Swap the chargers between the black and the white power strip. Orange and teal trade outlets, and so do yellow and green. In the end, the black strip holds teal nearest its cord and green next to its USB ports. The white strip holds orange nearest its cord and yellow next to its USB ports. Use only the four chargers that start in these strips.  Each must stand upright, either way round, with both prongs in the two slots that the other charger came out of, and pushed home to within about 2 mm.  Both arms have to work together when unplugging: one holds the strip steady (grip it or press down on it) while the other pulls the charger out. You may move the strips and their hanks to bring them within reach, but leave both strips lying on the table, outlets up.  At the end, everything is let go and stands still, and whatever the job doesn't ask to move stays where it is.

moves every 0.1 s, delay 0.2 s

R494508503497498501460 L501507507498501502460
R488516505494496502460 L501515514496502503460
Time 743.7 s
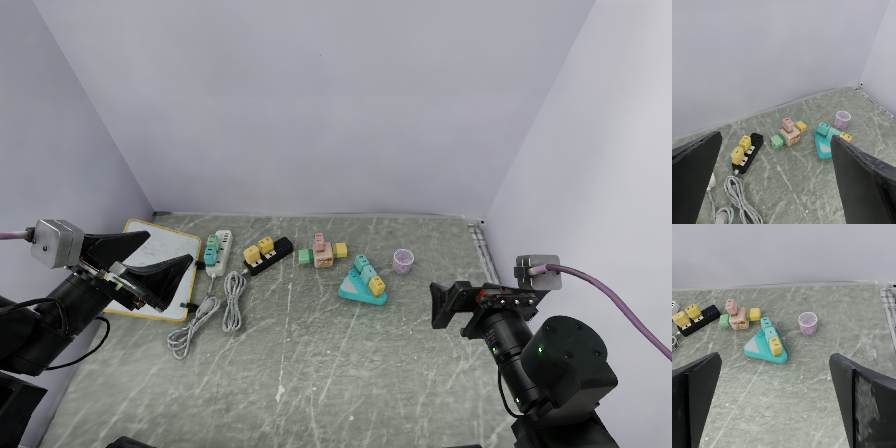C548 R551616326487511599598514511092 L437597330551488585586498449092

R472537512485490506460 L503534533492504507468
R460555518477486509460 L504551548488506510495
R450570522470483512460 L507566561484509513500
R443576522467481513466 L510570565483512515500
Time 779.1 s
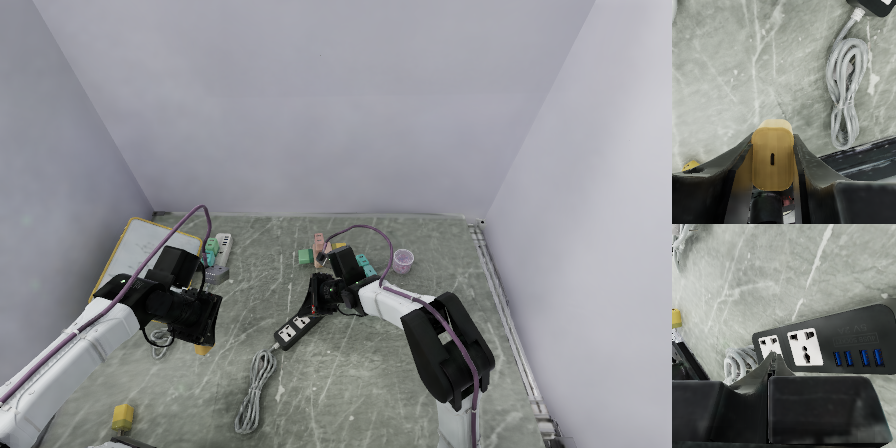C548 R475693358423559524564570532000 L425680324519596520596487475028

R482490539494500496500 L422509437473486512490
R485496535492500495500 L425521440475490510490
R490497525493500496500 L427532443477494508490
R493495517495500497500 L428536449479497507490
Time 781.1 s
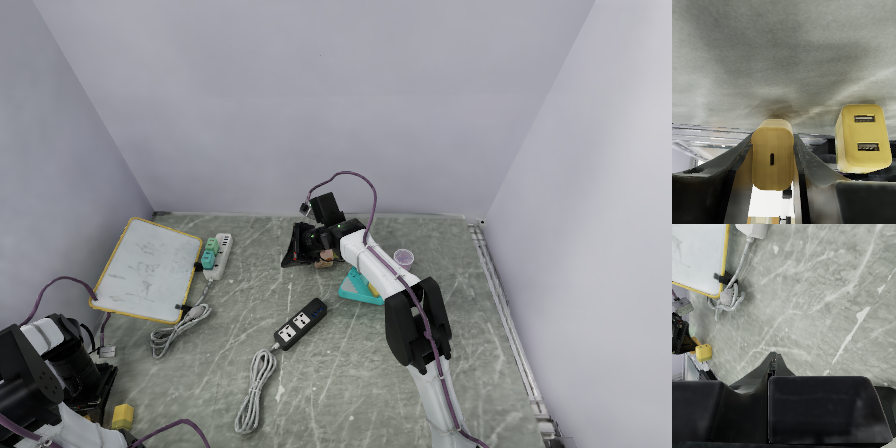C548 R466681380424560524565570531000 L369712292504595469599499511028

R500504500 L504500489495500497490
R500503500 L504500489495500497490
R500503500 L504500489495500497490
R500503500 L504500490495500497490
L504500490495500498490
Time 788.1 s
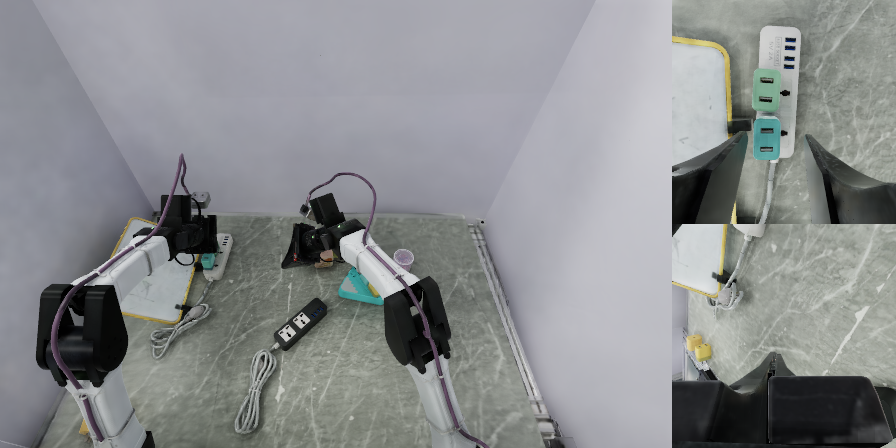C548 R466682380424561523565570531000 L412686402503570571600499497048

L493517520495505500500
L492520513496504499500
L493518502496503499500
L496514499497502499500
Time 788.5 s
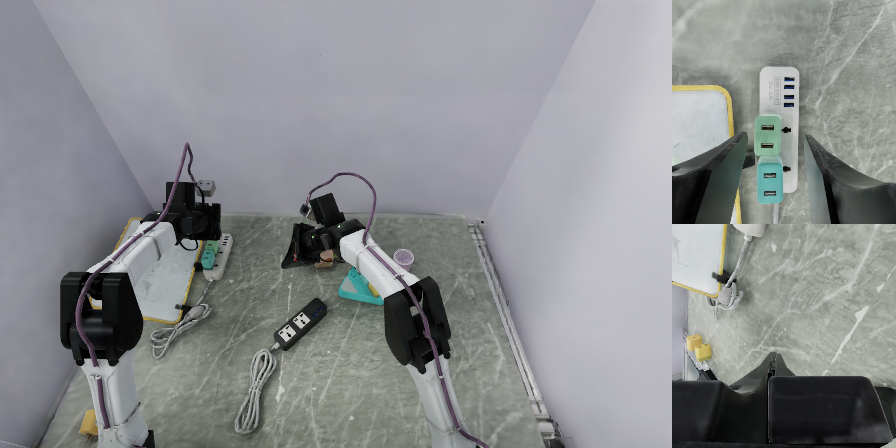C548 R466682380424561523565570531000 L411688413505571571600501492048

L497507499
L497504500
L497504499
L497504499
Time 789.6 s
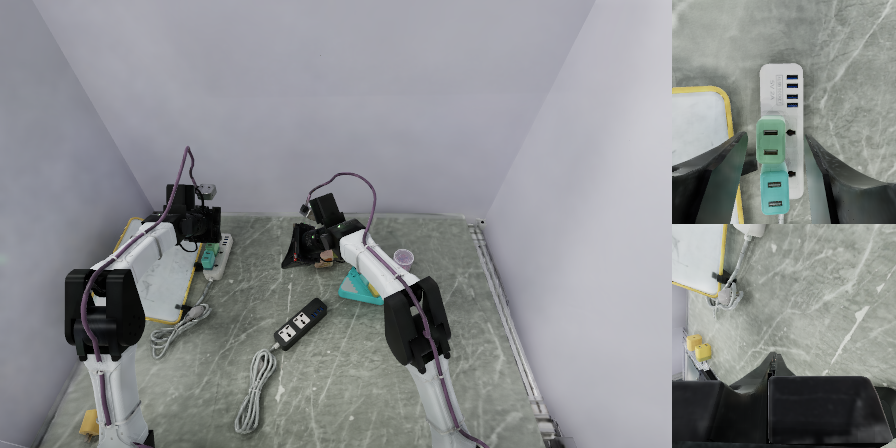C548 R466682380424561523565570531000 L410691413507572569600500490048

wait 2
L500503500
L499505500
L498512499
L497519499500499500500
L497524499
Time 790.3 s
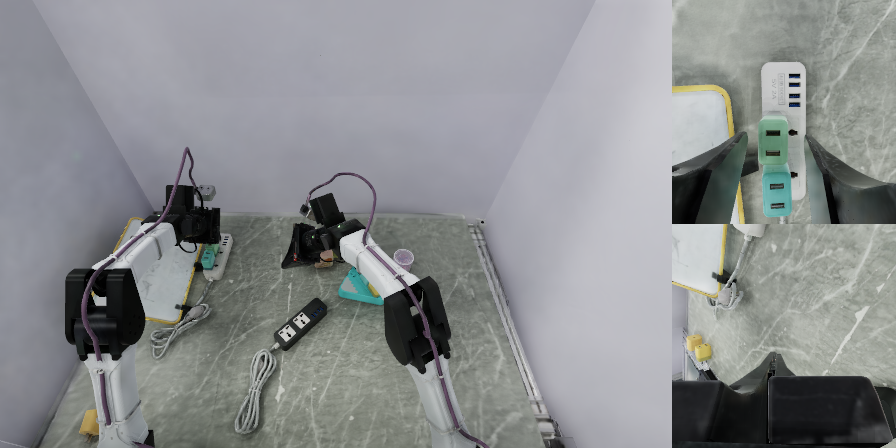C548 R466682380424561523565570530000 L410692413507572569600500490048

L497529498
L497526499
L497521500
L497514501
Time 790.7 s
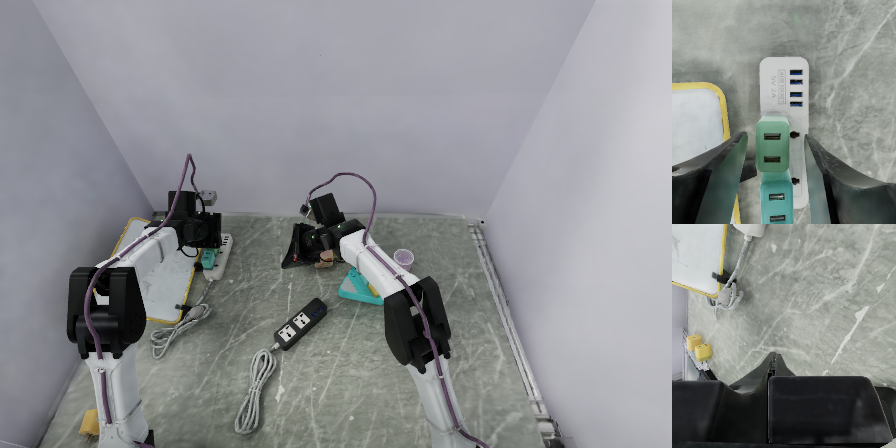C548 R466682380424561523565570530000 L410698412507573568600499490048

L498510501
L498508500
L499507499
L499507499
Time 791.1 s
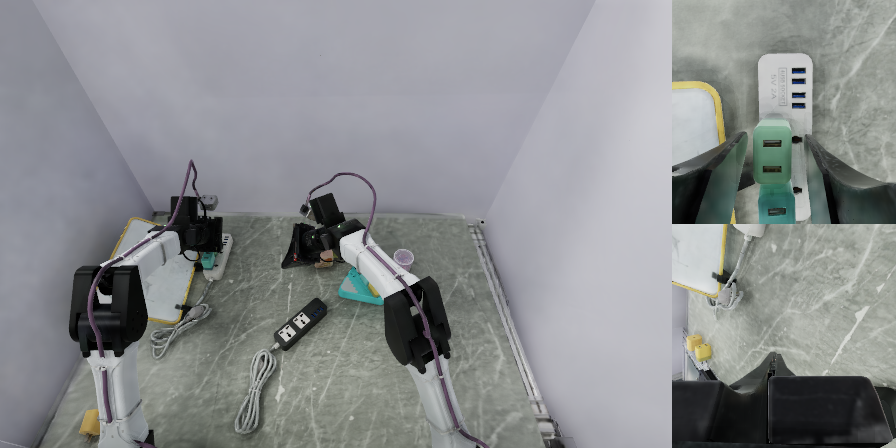C548 R466682380424561523565570530000 L409701413507573569600500490048

L499507498
L498507498
L499507498
L499507498
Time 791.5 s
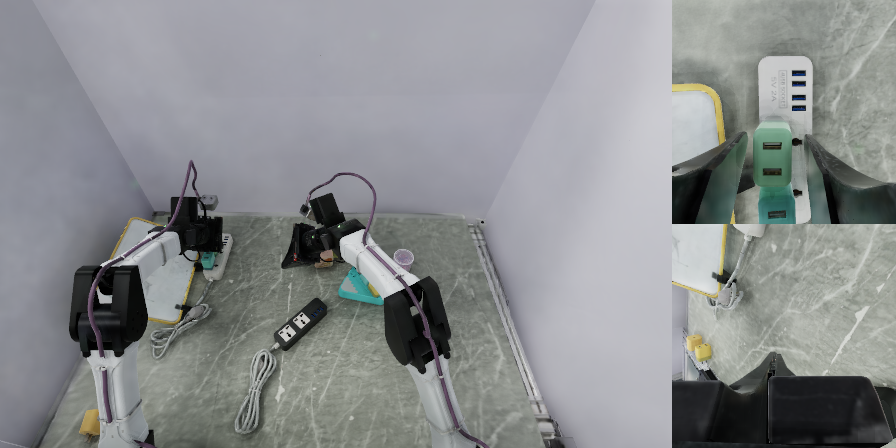C548 R466682380424561523565570530000 L409701413507572569600500490048

L498506498
L499506498
L498506498
L499506498
L499506498
L498506498
L499506498
L499506498
L499506498
L498506498
L499506498
L499505498
L499505498
L499505498
L499505497
L499504497
L499504498
L499503498
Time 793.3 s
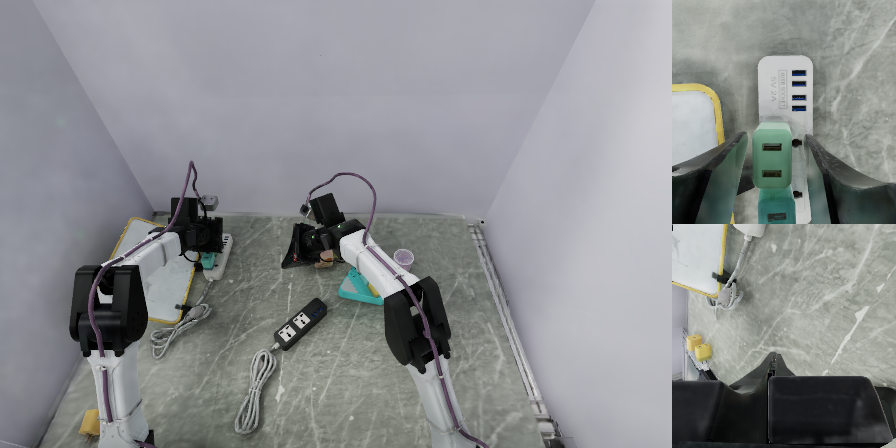C548 R466682380424561523565570530000 L409702413507572569600500490048

L498503498
L499503498500499500460
L499503498500499500460
L499503498500499500464
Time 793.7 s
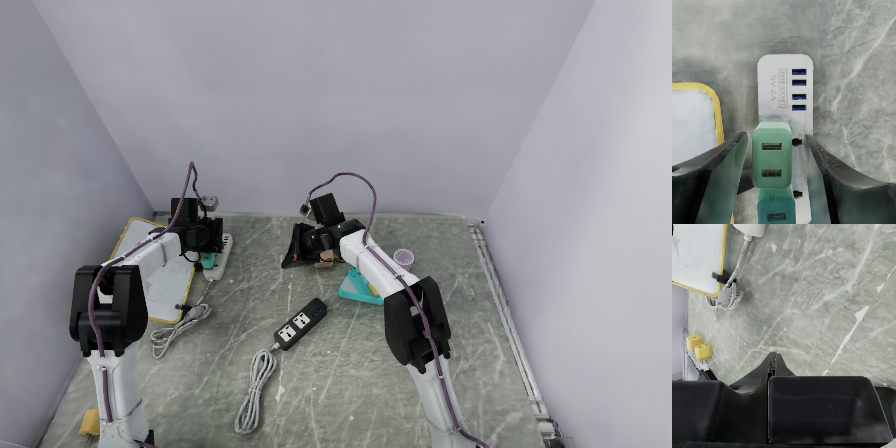C548 R466682380424561523565570530000 L409702413507572569600500490043

L499503498500499500475
L499503498500499500475
L499503498500499500475
L499503497
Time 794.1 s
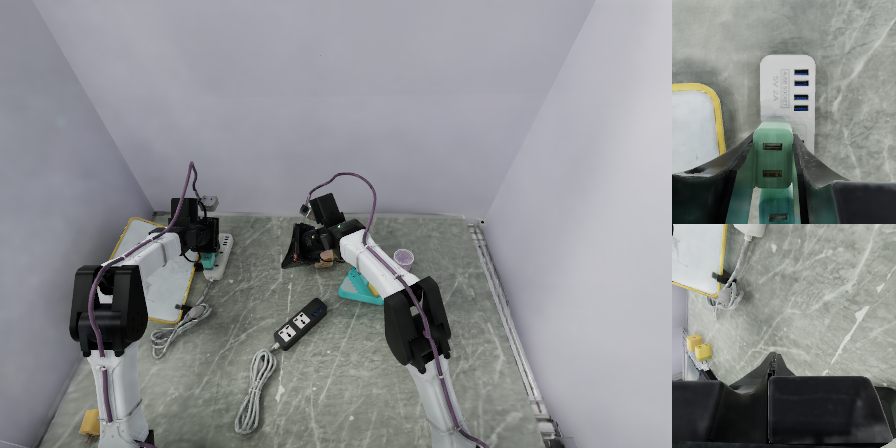C548 R466682380424561523565570530000 L409702413507572569600500491027

L499503497
L499501497
L499498497
L502492495
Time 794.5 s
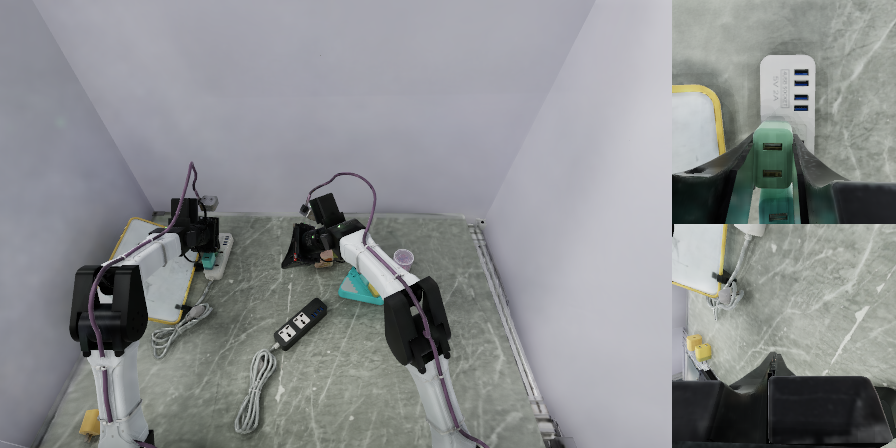C548 R466682380424561523565570530000 L409702413507572570600500491027

L505487493
L519485486
L533483480
L546482470
R499501500 L558482465
R494505502 L558481459500497498490
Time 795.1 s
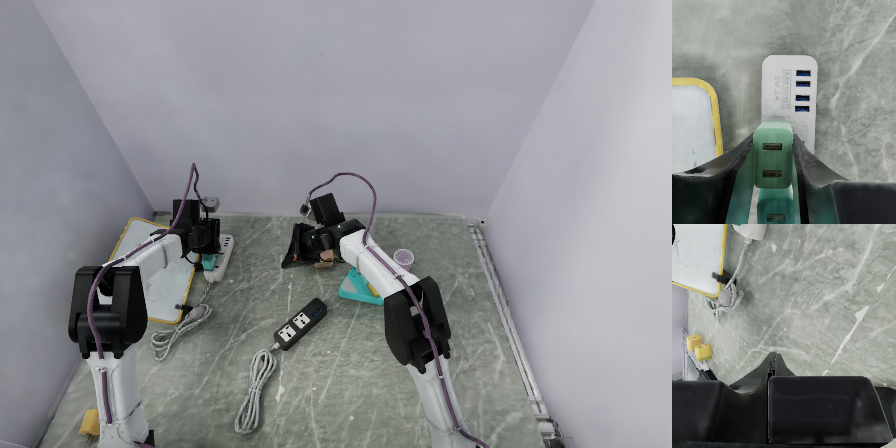C548 R466682380424561523565570530000 L412702411505572569600501491027

R489510503 L551480457502495498490
R481518506 L541480453503492498490
R475528508 L535480451504489498490
R469533508 L531481454504489499490
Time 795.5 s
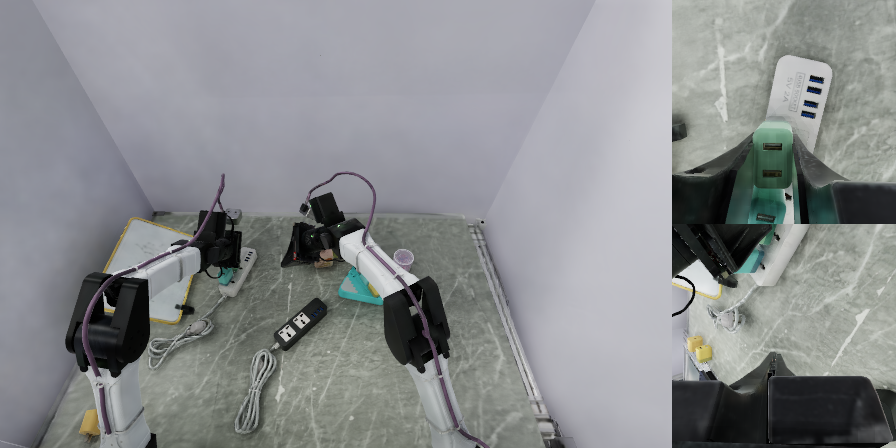C548 R465682381424560524565570530000 L429702397507575566599501489027

R466534508 L528483458505490499490
R468530509 L520488472505493499490
R470525511503501500500 L512494482505496498490
R477518511503502500500 L504499494505499498490
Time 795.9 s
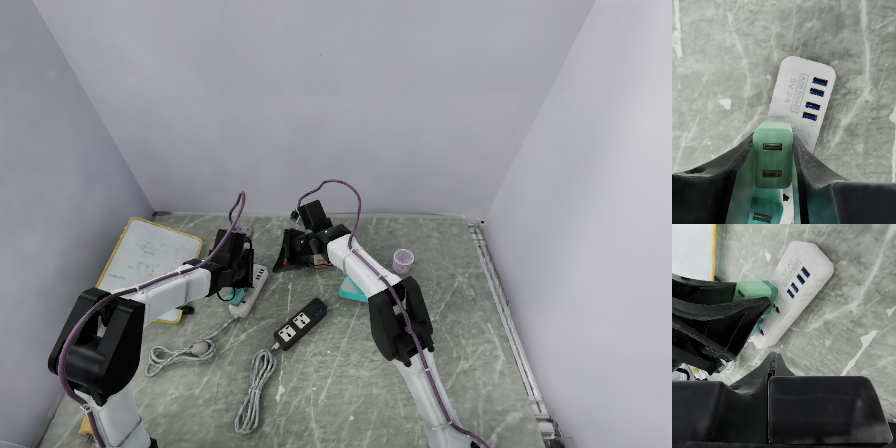C548 R457691382424561521565571529000 L439702381504575566600501493027

R482514509503502500500 L503504497504502498490
R489509506502502499500 L502507497503503499490
R493505504 L503509497501504499490
R495504503 L503509495500503499490
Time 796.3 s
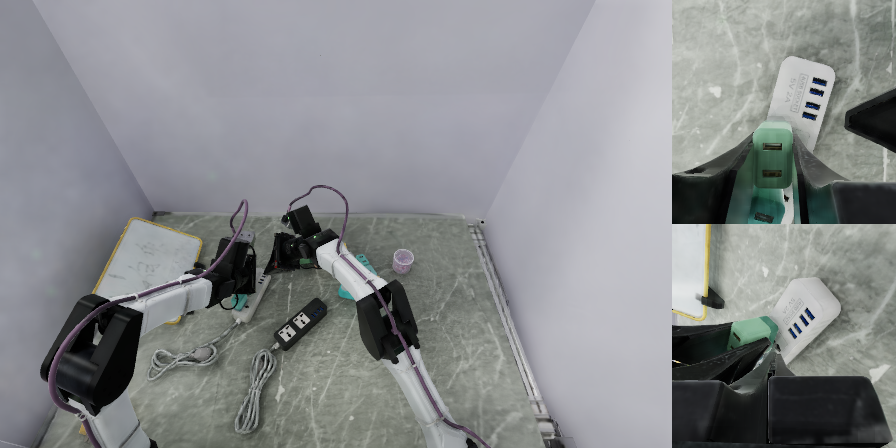C548 R451697385423561521564571530000 L441702380504572569600501493027

R497505501 L504509494
R497506500 L503509493
R497506500 L503509492497501500490
R497506500 L503509492497501500490
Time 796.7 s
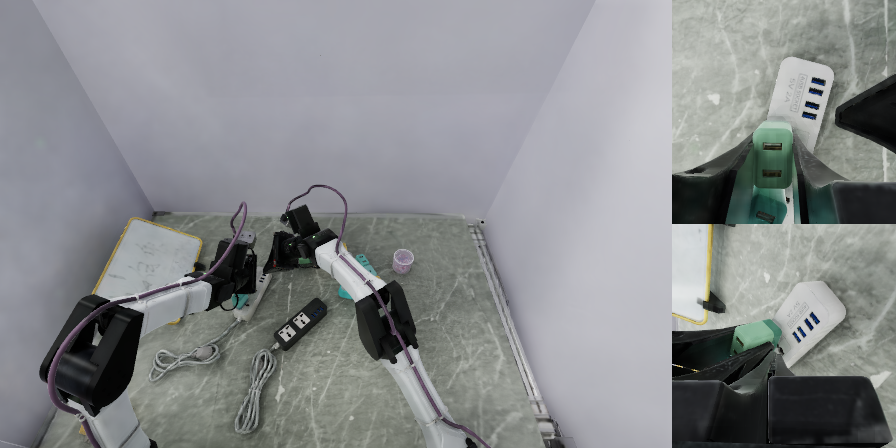C548 R451696385423560522564570530000 L441702380506570571600501491027

R497506500 L503509492497501500490
R497506500 L502509492497501500490
R497506500 L502509492497501500490
R497506500 L502509492497501500490
R497506500 L502509492497501500490
R497505500 L502509492497501500490
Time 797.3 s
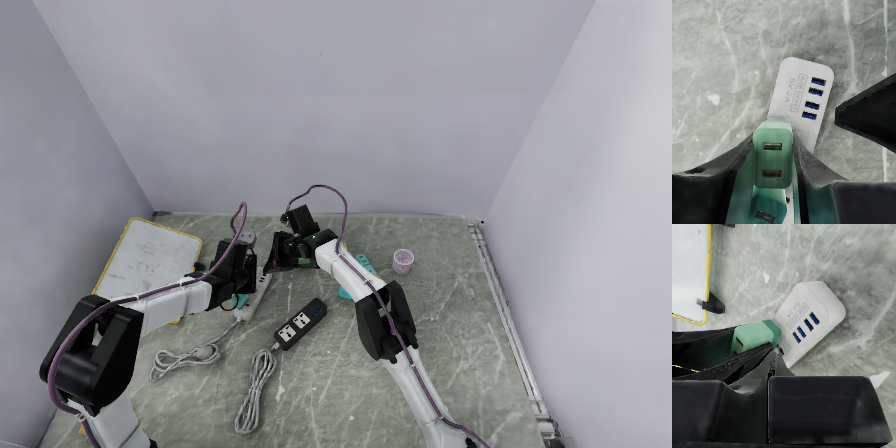C548 R451697386424560523564570530000 L441702380506570571600501491027

R498504500 L502509492497501500490
R499502501 L502509492496501500490
R499502500 L501509492496501500490
R499502500 L501509492496501500490
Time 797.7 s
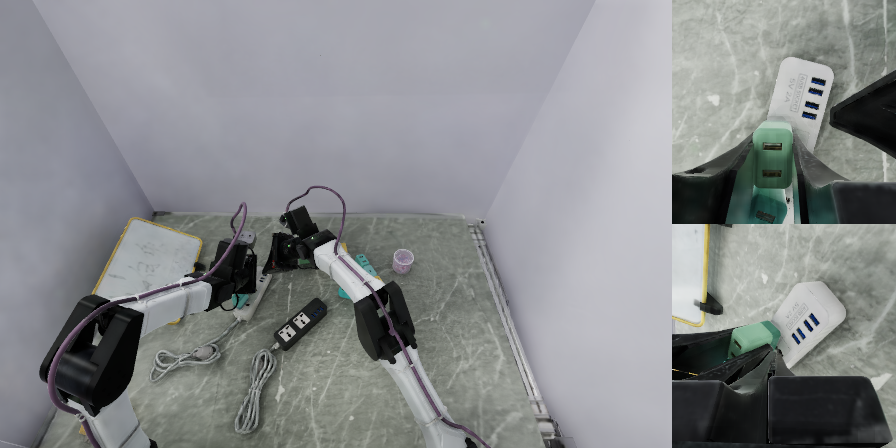C548 R450698386424561523565570530000 L441702380506570571600501491027

R499502500 L501509492496501500490
R499502500 L502509492496501500490
R499502500 L502509492496501500490
R499502500 L502509492496501500490
R499502500 L501509492496501500490
L501509492496501500490
L501509492496501500490
L501509492497501500490
L500509492497501500490
L500509493497500500490
L500509493496500500490
L500509493496500500490
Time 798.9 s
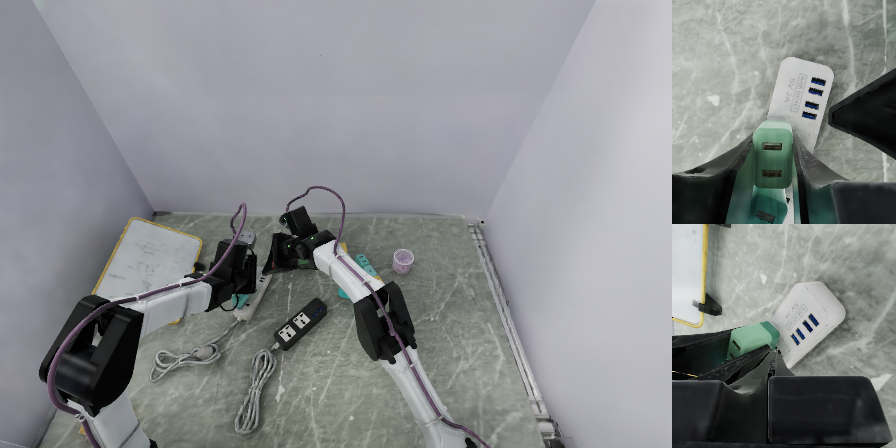C548 R450698385424561523565569530000 L441702380506569572600501491027

L499509493496500500490
L500509493496500500490
R497501500 L500509493496500500490
R495503501 L500509493496500500490
R490507501 L499509493496500500490
R486512501 L499509493496500500490
R487517500 L500509493496500500490
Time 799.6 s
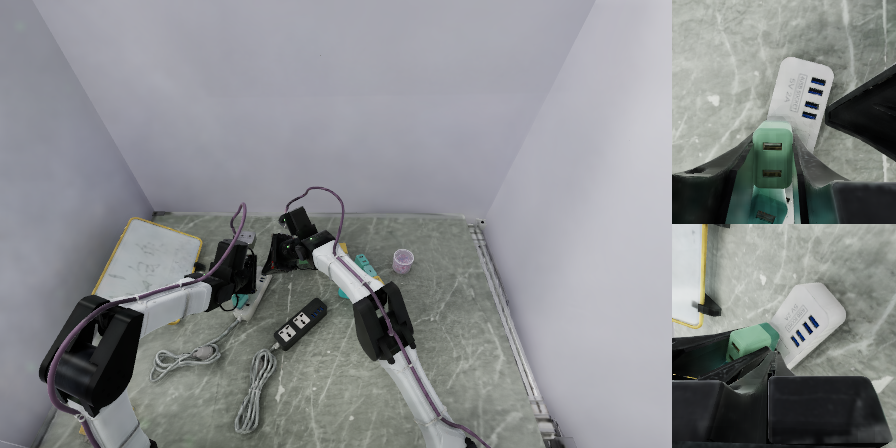C548 R449699386424561524565569530000 L441702380506569572600501491027

R490519500 L500509493496500500490
R496520500 L500509493496500500490
R499518502 L500509493496500500490
R503517502500501500500 L500509493496500500490
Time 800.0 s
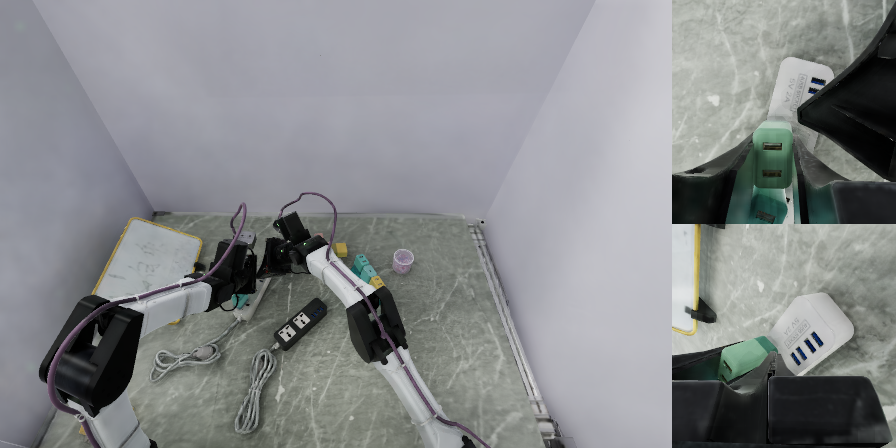C548 R445704385424561523565569530000 L441702380506569572600501491027

R504520500500501499500 L500509493496500500490
R511533494495502494500 L499509493496500500490
R519547487491502488500 L500509493496500500490
R528564480486503482500 L500509493496500500490
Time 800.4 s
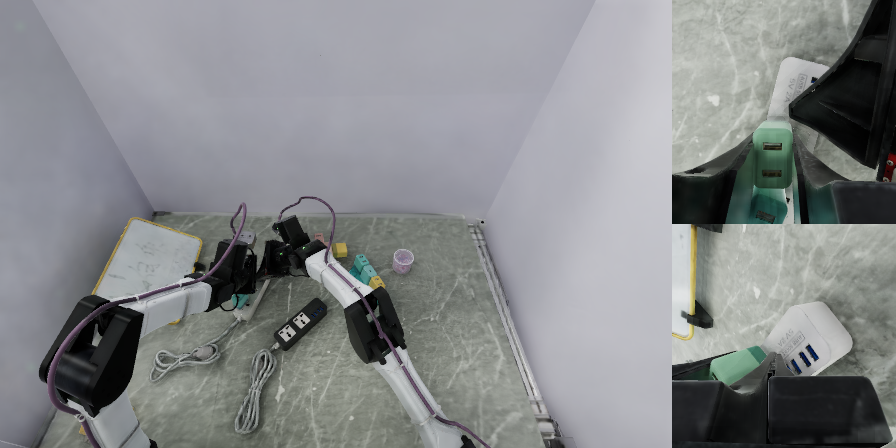C548 R443706386422558524563571531000 L441702380506569572600501491027

R536580473483503477500 L500509493496500500490
R543593467479504472500 L499509493496500500490
R549606461476504468500 L500509493496500500490
R552610459475504467500 L500509493496500500490
R554614457474504466500 L500509493496500500490
R554613457474504466500 L499509493496500500490
R554613457474504466500 L499509493496500500490
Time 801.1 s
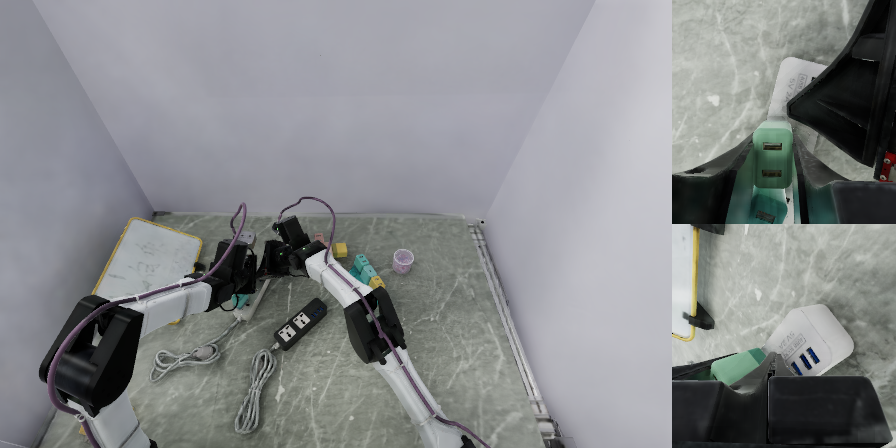C548 R443706387422558524563571532000 L441702380506569572600501491027

R554613457474504466500 L500509493496500500490
R554613457475504466500 L500509493496500500490
R554613457475504466500 L500509493496500500490
R554613457475504466500 L499509493496500500490
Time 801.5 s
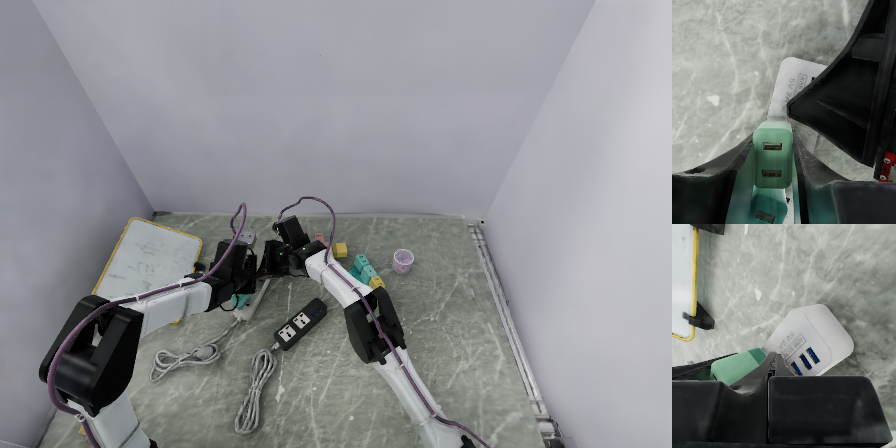C548 R443706387422558524563571531000 L441702380506569572600501491027

R554613457475504466500 L500509493496500500490
R554613457475504466500 L500509493496500500490
R554613457475504466500 L501504497499501499490
R554613457475504466500 L502498501501502499490
R554613457475504466500 L504487508506505498490
R554613457475504466500 L508475515511509497490
R554613457475504466500 L510465521515511496490
R554613457475504466500 L512454527518513495490
R554613457475504466500 L514444531521513494490
R554613457475504466500 L515434536525513493490
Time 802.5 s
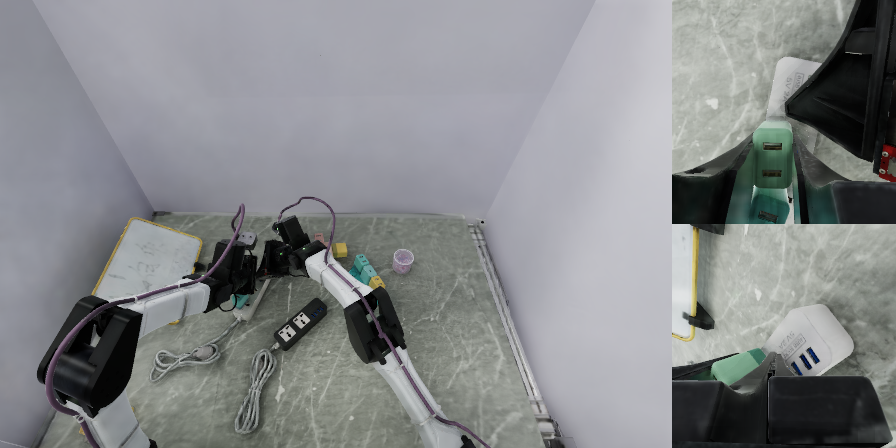C548 R443706387422558524563571531000 L441702380510569572599501485027

R554613457475504466500 L514430533523510494490
R554613457475504466500 L513425531522508494490
R554613457475504466500 L512420528520505494490
R554613457475504466500 L511415525518504494490
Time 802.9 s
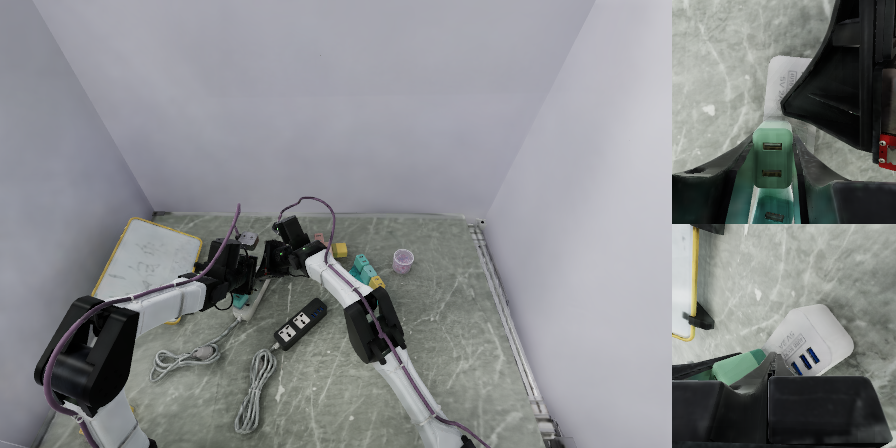C548 R443706387422558524563571531000 L442702380517570570597501475027

R554613457475504466500 L511412521518503494490
R554613458475504466500 L510409518520502494490
R551605462477504469500 L508416511521501495490
R547597465479503471500 L504435501518500497490
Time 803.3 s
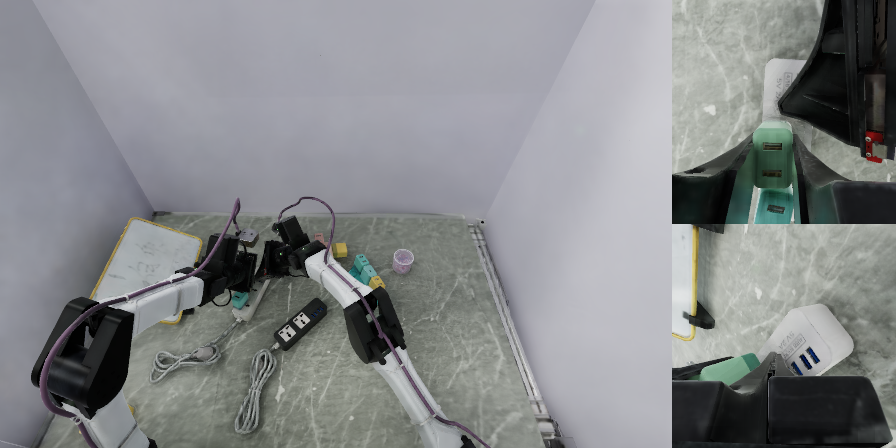C548 R443706386422558524563571531000 L443697380520570568596499473027

R535568476485503479500 L502454492513499498490
R522538487491502487500 L502466485511499499490
R519509492495501492500 L508470483509502500490
R516480496499501497500 L516469483508505500490
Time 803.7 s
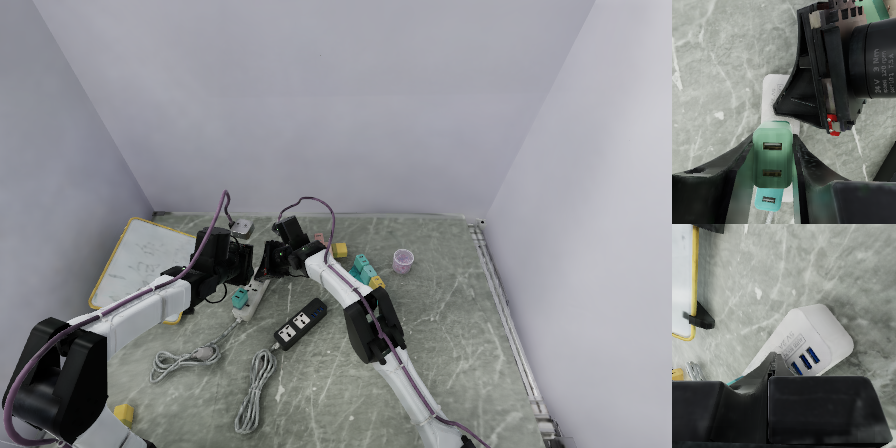C548 R443706386422558524563571531000 L444686378524564573596498471027

R534466491499503497500 L532469484506511501490
R550451485499504497500 L543472484504516502490
R574440482501508498500 L551475482501520503490
R588430488506511502500 L555475483501523503490
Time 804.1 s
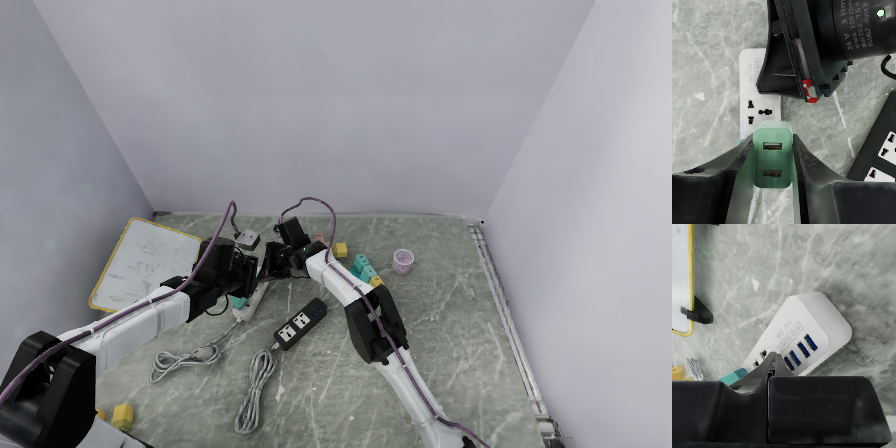C548 R446706383424562522565571528000 L449687369528567569593498463027

R598431488509513503500 L558474487501524503490
R600435489510513503500 L558480486499524503490
R598443486510513503500 L551488487499521503490
R597451480508512501500 L544492489500519503490
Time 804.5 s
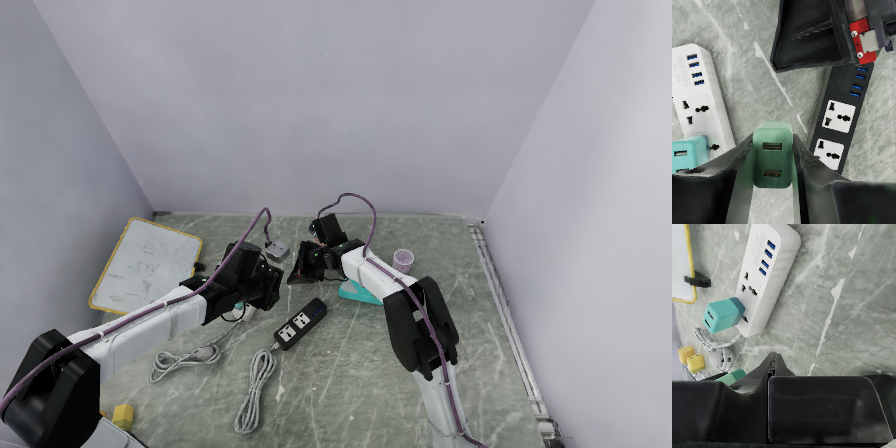C548 R477689374430564531570570515000 L468687359542573553580497440027

R594458475506511501500 L533493501505513499490
R590460472504509501500 L527492514511508496490
R570470472502505500500 L520492521514504494490
R551482472499502500500 L517493524515502493490
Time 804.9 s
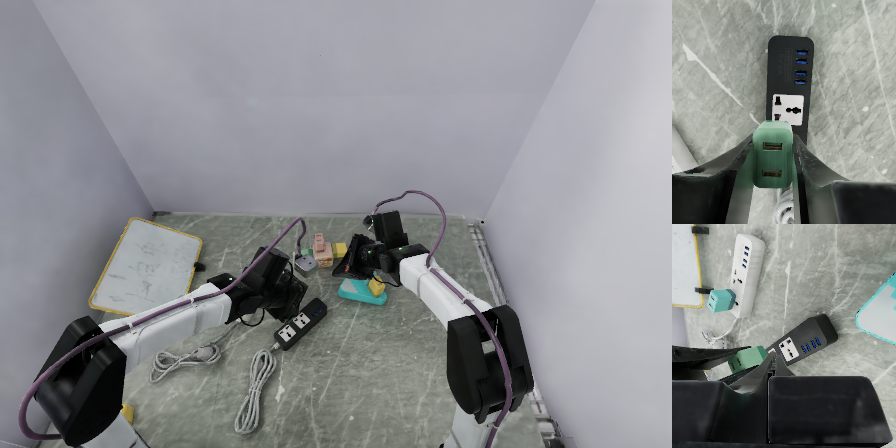C548 R507674371436560548572570507000 L477693352546579540570495429027

R525495475497498500500 L514494520513502494490
R509505476496495500500 L513491519512501494490
R502507480496495500500 L510486515510501496490
R501504483498495500500 L507484512508501497490
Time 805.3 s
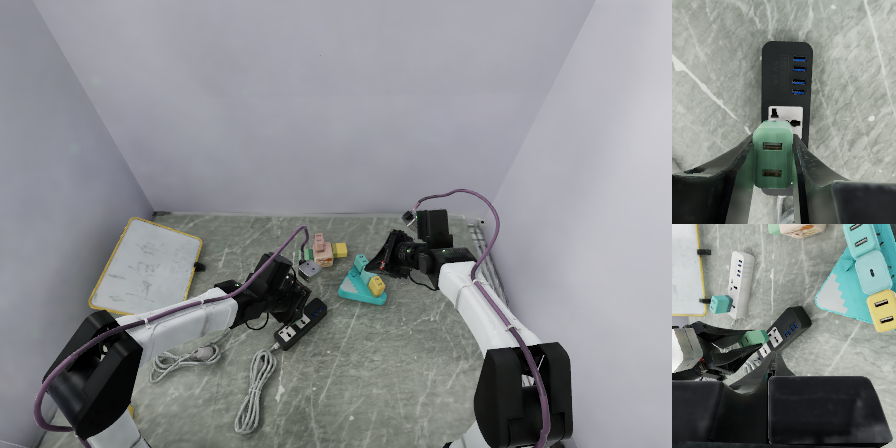C548 R520668368440559553572569505000 L479698354548577542569496428027

R501503484498496501500 L506484510507501498490
R501502485499496501500 L506484510507501498490
R501502485499496501500 L506484510507500498490
R501501486499496501500 L506484510507500498490
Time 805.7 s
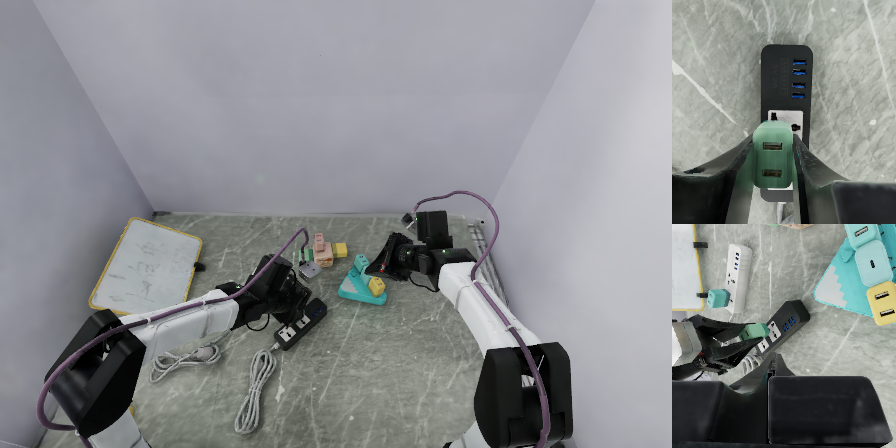C548 R520669367439560551572569504000 L479698354549576543569496428027

R501501487499496501500 L506484511507501498490
R501501487499497501500 L506484511507501498490
R501501487499497500500 L506484511507501498490
R502501487499497500500 L506484510507500498490
R502501487499497500500 L506484510507500498490
R502501487499497500500 L506484511507501498490
R502501487499497500500 L506484511507501498490
R502500487499497500500 L506484511507501498490
R501500488499497501500 L506484510507500498490
R501499490 L506484510507500498490
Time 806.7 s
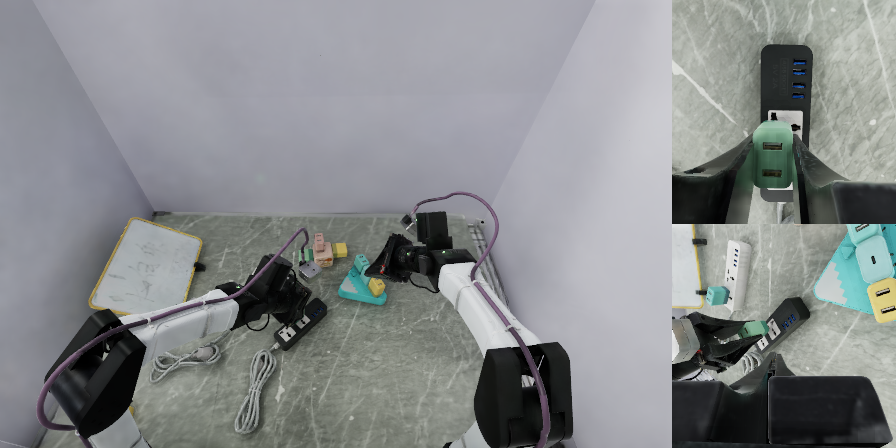C548 R520669366439561550572569504000 L479698354549576543569496428027

R501498490 L506484510507500498490
R501499491 L506484511507501498490
R502499491 L506484511507501498490
R502499491 L505485510507501498490
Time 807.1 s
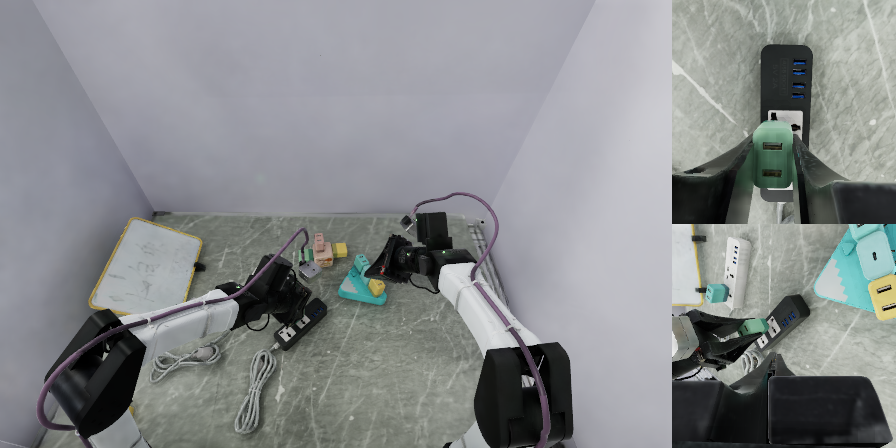C548 R519669365438561550572569505000 L479698354549576543569496428027

R502499491 L506484510507500498490
R502499491 L506485510507500498490
R502499491 L506485510507500498490
R502498493 L505485510507500498490
R502498496 L505485511507500498490
R501499498 L505485510507500498490
L506485510507500498490
